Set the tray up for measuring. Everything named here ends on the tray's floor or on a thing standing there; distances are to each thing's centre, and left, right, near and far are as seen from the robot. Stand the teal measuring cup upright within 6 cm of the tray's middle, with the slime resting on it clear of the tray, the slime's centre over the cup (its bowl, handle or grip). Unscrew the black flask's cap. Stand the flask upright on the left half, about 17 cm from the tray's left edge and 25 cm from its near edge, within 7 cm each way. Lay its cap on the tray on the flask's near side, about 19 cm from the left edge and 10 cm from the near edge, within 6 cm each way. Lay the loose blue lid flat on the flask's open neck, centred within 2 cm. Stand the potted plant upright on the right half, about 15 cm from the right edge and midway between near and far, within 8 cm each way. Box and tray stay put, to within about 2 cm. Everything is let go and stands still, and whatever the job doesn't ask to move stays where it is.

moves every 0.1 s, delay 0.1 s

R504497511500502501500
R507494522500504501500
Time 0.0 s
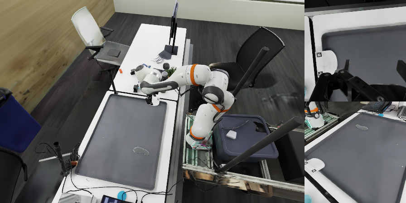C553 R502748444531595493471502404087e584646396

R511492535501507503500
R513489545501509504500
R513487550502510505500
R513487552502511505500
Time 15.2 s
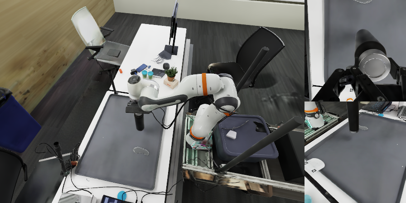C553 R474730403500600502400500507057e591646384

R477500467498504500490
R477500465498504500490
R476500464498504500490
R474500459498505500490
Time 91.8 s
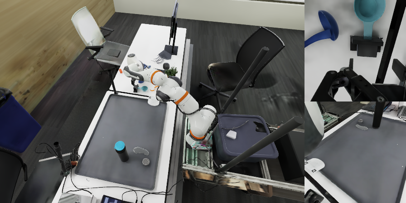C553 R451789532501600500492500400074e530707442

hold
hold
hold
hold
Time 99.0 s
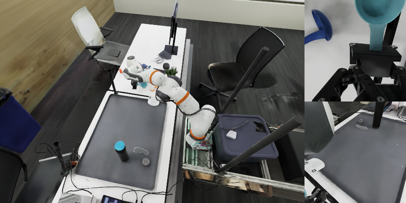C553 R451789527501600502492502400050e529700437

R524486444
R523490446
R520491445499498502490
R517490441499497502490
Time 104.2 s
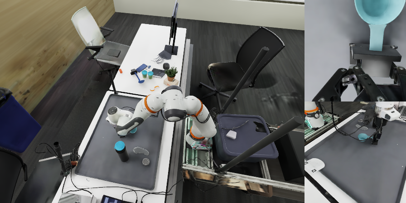C553 R431803400502600502522501403050e529672385

R501508490
R501508490
R501506490
R501504490
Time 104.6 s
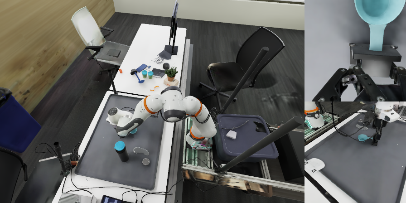C553 R431805400502600502523502403050e528673385

R501503490
R501502490497500502490
R502502491
R503502494
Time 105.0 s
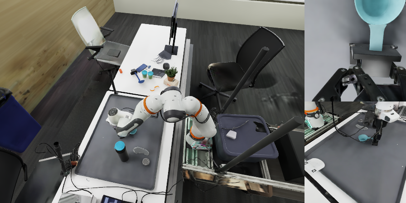C553 R430805398501600501522501403050e528674385

R504501496
R504501498
R504501498
R504501498500499500519
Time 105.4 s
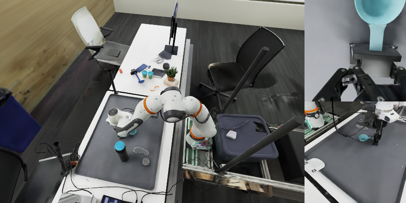C553 R430805398500600500522500402050e528674385

R504501498500499500519
R504501498500499500519
R504500499500499500513
R503499500
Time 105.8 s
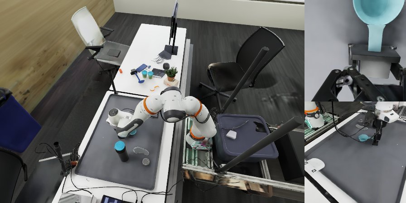C553 R430806397500600500522500402067e528674385

R502497501
R502497501
R501497501
R501497501
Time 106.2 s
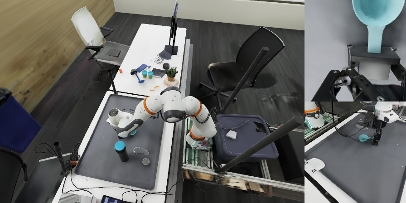C553 R431807397500600500522500403069e528674385

R501497501
R502497501
R502498501
hold
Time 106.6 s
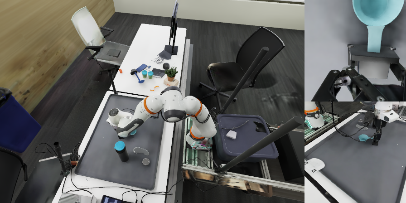C553 R431806397500600500523500403069e529673385

hold
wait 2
R500490501
R500479500
R503464498500501499500
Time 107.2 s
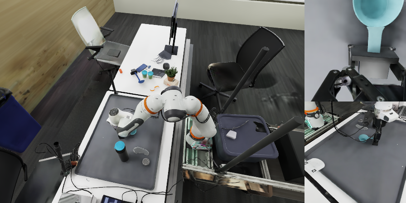C553 R431805397500600500522500403069e529672385

R508452494500502499500
R520454486500505498500
R531460479501508498500
R538471476501510498500
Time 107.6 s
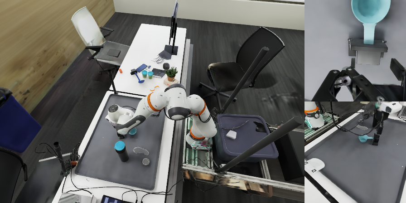C553 R431793396499600499521499402069e535667385

R543482472502512498500
R545489472502513498500
R544493472502514499500
R543497473502515500500
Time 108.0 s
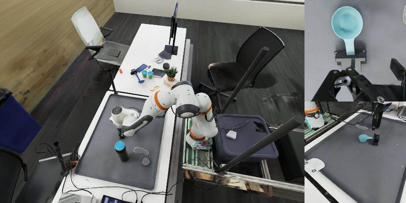C553 R443788387501600499511499401069e544660384

R542500473501515501500
R540501474501515501500
R539503474502515501500
R539503474502515501500
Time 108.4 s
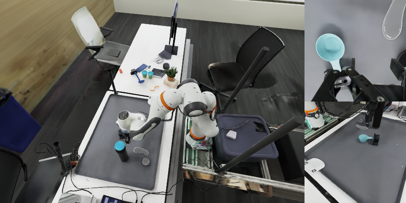C553 R455789379502600499498499400069e552655383

R537503474502514502500
R534504475501513502500
R530503478501511502500
R524502482501509502500
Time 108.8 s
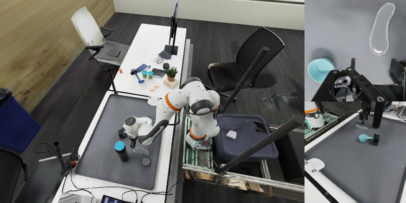C553 R466791371502600499487500401069e558653383

R518501486501508502500
R513500488501507502500
R507498491501505502500
R505498492501504502500
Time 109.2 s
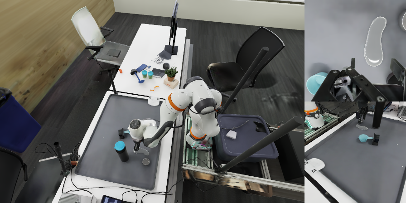C553 R474792367502600499480500402069e561651384

R503498493501503502500
R503499492501503502500
R503499492501503502500
R503500491502503502500
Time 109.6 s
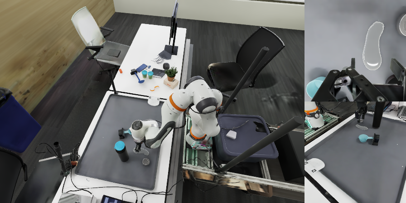C553 R476793365502600499478499402069e563651384

R502499492502503502500
R500498494501503502500
R498497495501503502500
R496497497
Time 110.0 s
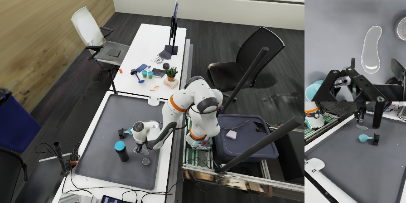C553 R478794364502600499477500403069e563650384

R495497497
R495497497
R495497497
R496497497
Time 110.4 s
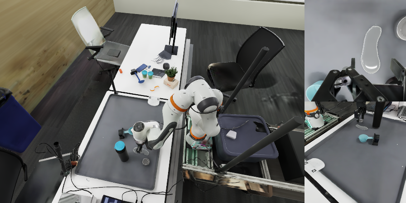C553 R478793363501600500476500403069e564650384

R497498498
R497499500
R498500501
R498500501
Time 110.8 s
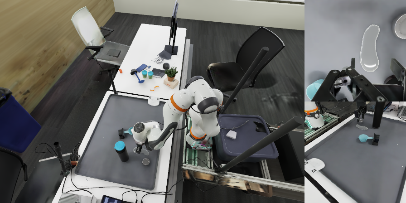C553 R478793363500600500475500403069e564650384

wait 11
R500511499
R499521498500499499500
R499531498
R498536497500498500500
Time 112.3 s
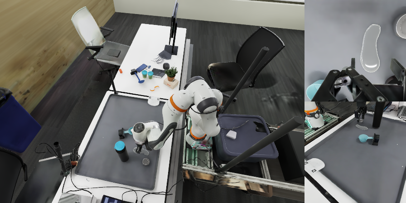C553 R478795363500600501475501403069e562651383

R497536496
R497528496
R496523496
R496518497
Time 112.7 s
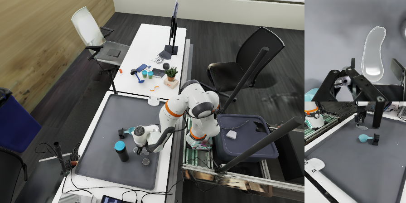C553 R478804363501600502476502403069e556654380

R496515497
R497513497
R497512497
R497512497
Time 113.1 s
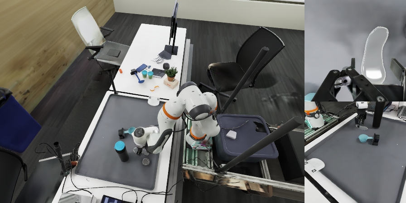C553 R478807363501600502476502403069e553655378

R497511497
R497511498
R497510498
R497508498
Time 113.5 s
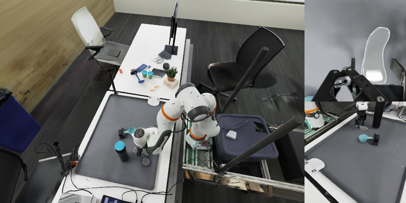C553 R478809363501600502476502403069e551657377

R498506498
R498504497
R498503497
R498502497
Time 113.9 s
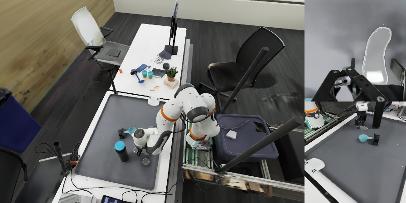C553 R477811363501600502476502403069e550657376

R498502497
R498502498
R499502499
hold
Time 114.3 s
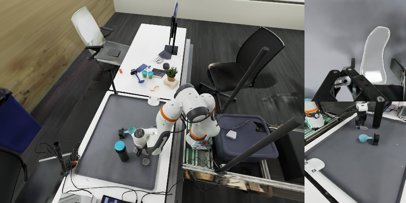C553 R477811362500600501476501403069e550657376

hold
hold
hold
hold
R500499500500499500460
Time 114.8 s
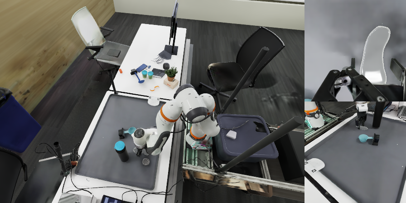C553 R477812362500600501476501403069e549658376

R500499500500499500460
R500499500500500500460
R501500502500500500460
R502502504500500499460
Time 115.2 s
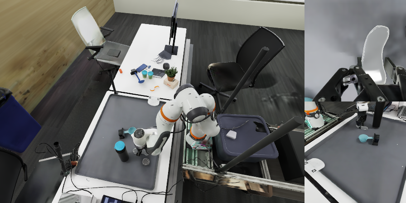C553 R476811361500600500477500403046e550658376

R502502502500500499460
R502502502500500499460
R502502502500500499460
R502502502
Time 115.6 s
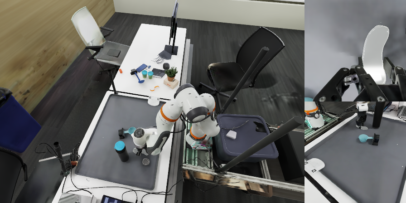C553 R476811362500600500477500403044e550657376

R502502502
R502502502
R502502502
R502502502
R502502502
R502502502
R502502502
R502502502
R502502502
R502502502
R502502502
R502491502
R502479503
R496463515500503499490
R492448527500506499490
R488447538501508499490
R488452543501509499490
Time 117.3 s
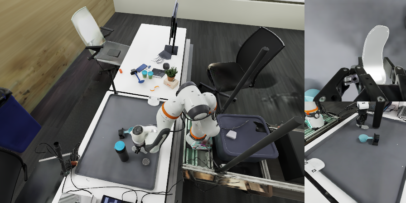C553 R473804365499600499474499403044e553655379

R489462544501510499490
R495475531501507498490
R494482531501507498490
R492485533502507498490
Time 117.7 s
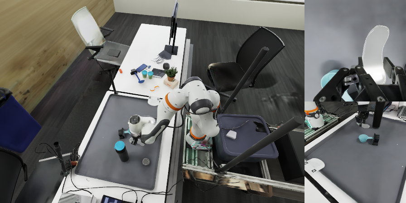C553 R468795377499600499465498406044e558652385

R488485539502509498490
R492487531501507498490
R490492533501507498490
R488498535501507497490
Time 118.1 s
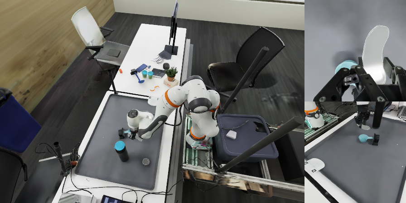C553 R464792387498600499458498409044e557653387

R486501539501507497490
R488503530501505497490
R489509526501504497490
R491513520500504497490
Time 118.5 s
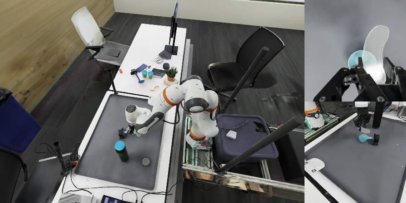C553 R460792397498600500452499412044e554654388

R491515518500504497490
R493512515500503498490
R494512511
R495511507
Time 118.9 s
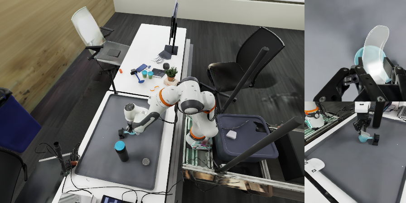C553 R458796402500600500449500414044e550656387

R495511504
R495509503500501500490
R496509502
R496509501
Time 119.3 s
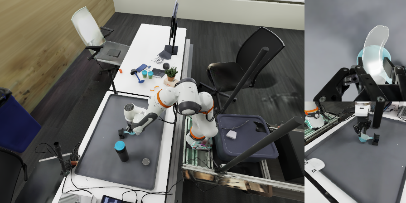C553 R458799404501600500448500415044e547658387

R496508500
R496507500
R496506499
R497504499
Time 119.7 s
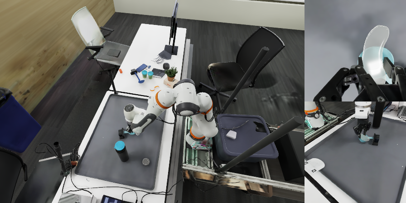C553 R458802404501600500448500415044e545659386

R497502499
R497500499
R497499499
R497499499
R497500499
